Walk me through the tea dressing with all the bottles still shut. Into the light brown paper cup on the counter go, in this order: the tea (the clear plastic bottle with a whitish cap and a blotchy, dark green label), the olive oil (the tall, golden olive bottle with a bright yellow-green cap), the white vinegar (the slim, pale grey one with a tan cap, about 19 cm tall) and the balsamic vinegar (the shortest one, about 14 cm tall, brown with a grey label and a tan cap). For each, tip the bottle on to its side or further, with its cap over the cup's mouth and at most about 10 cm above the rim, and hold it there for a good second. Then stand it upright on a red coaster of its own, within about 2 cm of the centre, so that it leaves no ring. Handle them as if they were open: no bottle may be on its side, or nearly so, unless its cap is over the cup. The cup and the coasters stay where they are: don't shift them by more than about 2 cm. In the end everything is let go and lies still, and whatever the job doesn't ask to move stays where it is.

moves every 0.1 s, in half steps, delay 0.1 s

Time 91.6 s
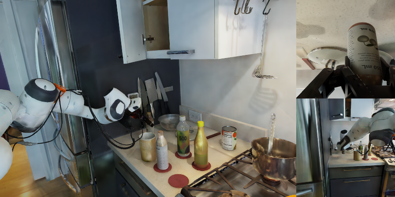C515 R495616533560573533454498589049e391542420

R495482482
R496480485
R499480488
R503486490
R505494494
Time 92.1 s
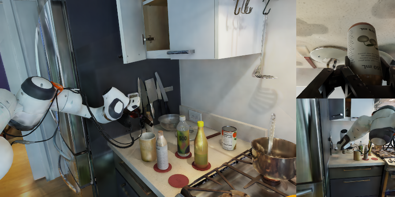C515 R494614531560573532453500588049e389540420

R504500497
R502504501
R500504504
R498502508
R498502508
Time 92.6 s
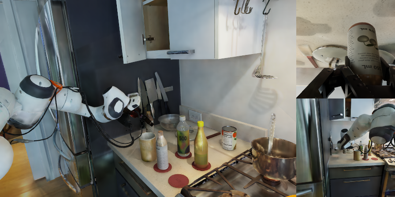C515 R494614530560573531453501588049e388539420

R501502507
R502502505
R504502506
R504502506
R502502505
R493492488502500510490
R484482470502500519490
R471468446503500530490
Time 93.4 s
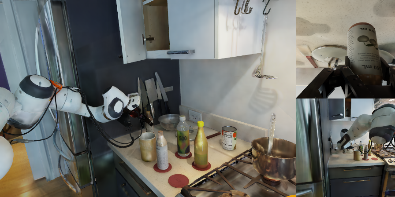C515 R494614530560573532453500588049e388537419

R459454424504500538490
R448446415504498542490
R436444407502498546490
R427450402503496548490
R424458405501496549490
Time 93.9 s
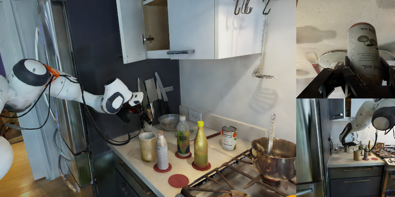C515 R492607521549580534455490589049e388523416

R421462402501494554490
R422462400501492556490
R428466414503492548490
R430466410503492553490
R429468408505492558490
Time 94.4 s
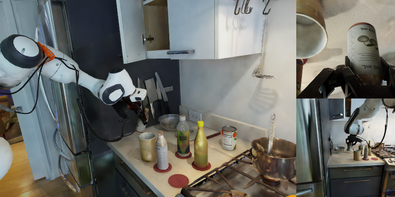C515 R484600505525590536459476588049e392502404

R430474410505490563490
R435476415507490563490
R439480428507490563490
R443484443507490563490
R448490457507490563490
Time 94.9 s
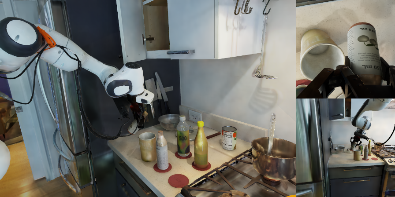C515 R477598491492592538466461586049e401492394

R455492469505490563490
R466486479505490563490
R475482488504490560490
R484482492504490560490
R489484495502490559490
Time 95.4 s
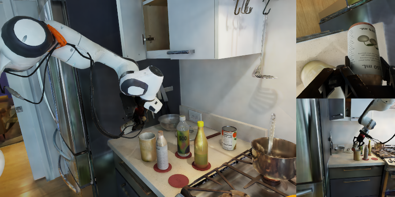C515 R470596484457581540478447582049e412493391

R491484496502488561490
R493484496502488561490
R495482496499488562490
R496482494499490562490
R495482496495490556490
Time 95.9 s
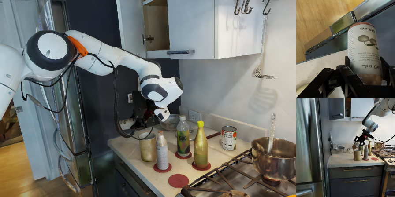C515 R469592482433562541491439578049e424502393

R495482496493492550490
R495486497491494536490
R494488499490494524490
R491488500489496517490
R491486500490496515490
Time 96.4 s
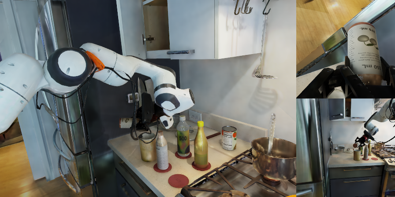C515 R470591481419544539502436577049e435513393

R490486497491498514490
R492488494491498514490
R495492493490500511490
R497496496494500508490
R498498499496500505490
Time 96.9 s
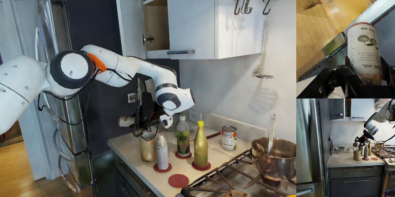C515 R469590481417541537504438579049e436515394

hold
hold
hold
hold
hold
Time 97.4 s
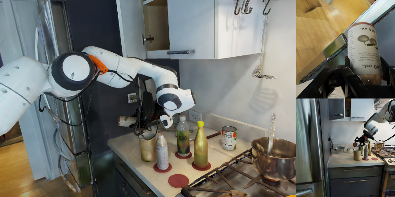C515 R468590481416540536505440580049e437516394

hold
R499504497504498493490
R498508495506496483490
R500514491512490470490
R500522487517488457490
R498524481518484449490
R494522475520484445490
R493518468520482445490
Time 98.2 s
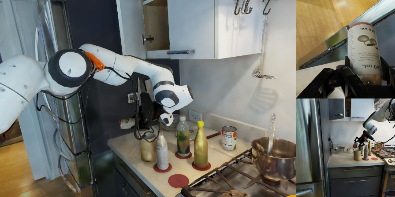C515 R470593482421551535491434575049e434513395

R493518463521482443490
R496516458523482444490
R496512454523480444490
R496508449522480446490
R498504445522480446490
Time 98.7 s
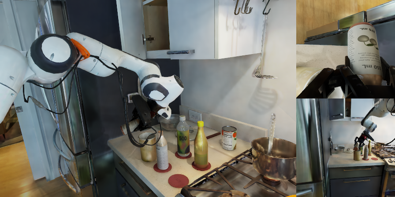C515 R471596481436568535463433564049e424503394

R501498443522478446490
R500496440522478446490
R503494435523476444490
R506494429524476445490
R507496421524476445490
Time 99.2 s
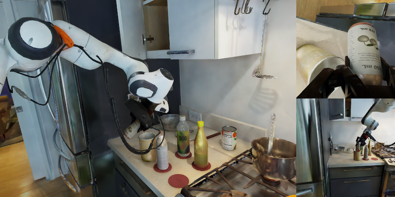C515 R475597477455580540438440551049e416492388

R509498413522476446490
R513500404522474446490
R518500400523474444490
R525502394522474446490
R528502391524476447490
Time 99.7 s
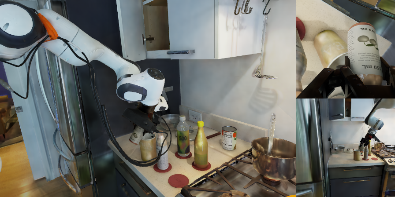C515 R481598467475585547418455536049e411484379

R518500413520480459490
R524502414518482462490
R533504414517482461490
R539506415515482460490
R548510415514482462490
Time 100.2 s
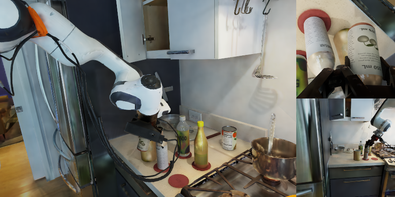C515 R489600454488582555408470524049e410480372

R555512415513482464490
R556514422512484466490
R563522430509486467490
R568532438509486469490
R571540446507484472490
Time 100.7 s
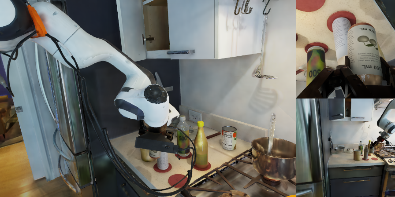C515 R501602442498578563403483518049e414480370

R576548454506484474490
R583552462505484476490
R580552468504486478490
R570562474503488479490
R561564481502488481490
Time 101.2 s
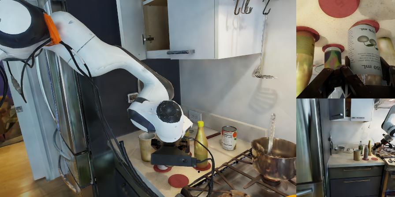C515 R514609435503574568401492513049e422486374

R542554487499488484490
R525552490497490488490
R512548493496490489490
R505538494498492490490
R502524492498492490490
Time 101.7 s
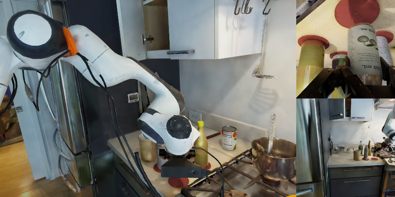C515 R520618434504573569401495512049e429492379

R503512490498492490490
R503504488498492490490
R502500487498492490490
R503502486498492490490
R501502485498492490490
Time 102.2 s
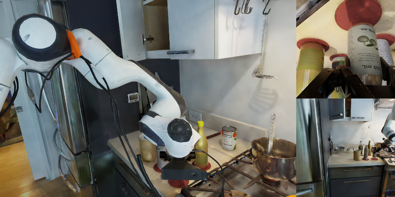C515 R520620434504573569401495511049e430494380

R500512487497494492490
R496520489498496495490
R495524493
R493522496
R495520497
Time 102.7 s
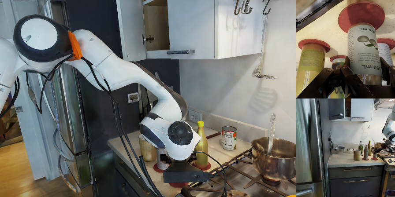C515 R520622433505573569400498509049e431495380

R496518498
R499516497
R501516498
R501516498
R503512499
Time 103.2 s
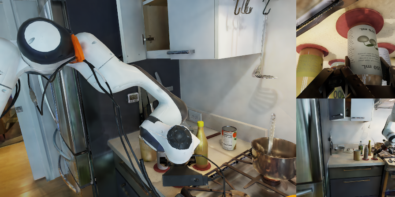C515 R520625433505573568400498509049e432496380

R503508499
R504504500
R504502500
hold
hold
hold
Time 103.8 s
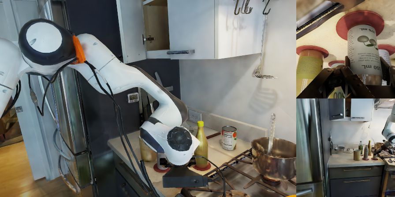C515 R520626432505573568400498508049e432497381

hold
hold
hold
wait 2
R501500498498500499540
R501500498498500499540
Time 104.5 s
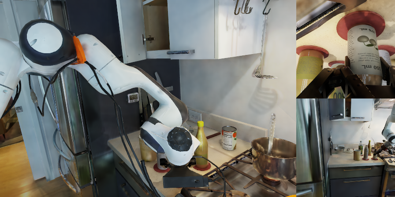C515 R520627433505573568400499508049e432497381

R501500498498500499540
R499502497498500499531
R494490481498502499522
R492474467498500499512
R489452450
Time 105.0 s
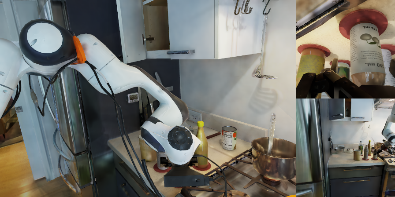C515 R521626433506573568400500508087e432496380

R483432434
R473414418
R464400409
R459398411501498507500
R452400416504498511500
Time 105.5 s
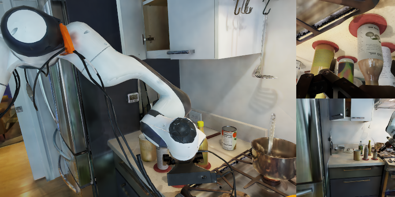C515 R524615421509574567400504509089e429490374

R451428445504498511500
R452456470504498511500
R454482489503498512500
R457496497501498512500
R462502497501498512500
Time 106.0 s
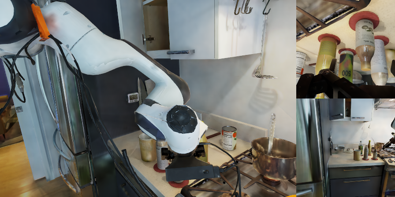C515 R523604412510573568401505509089e424483366

R472498498500498509500
R483494498
R492490498
R498492499
R500496500
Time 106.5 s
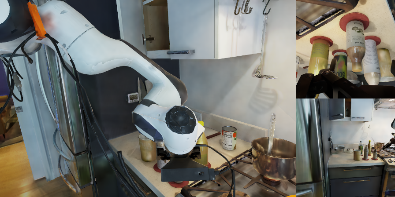C515 R518605412505573568400499508089e423482365

hold
hold
R503504499
R503504499
R503504499
R503504499
R503504499
R503504499
R503504499
R503504499
R503504499
R503504499
R503504499
R503504499
R504502500
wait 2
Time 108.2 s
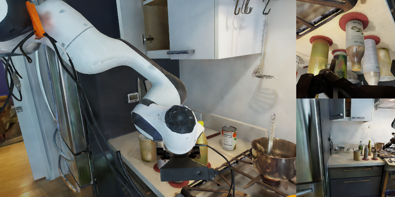C515 R518604412505573568400499508089e423481364

R504500502
R504500502
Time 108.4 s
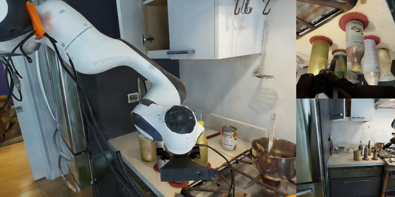C515 R518605412505573568400499508089e423482365

done
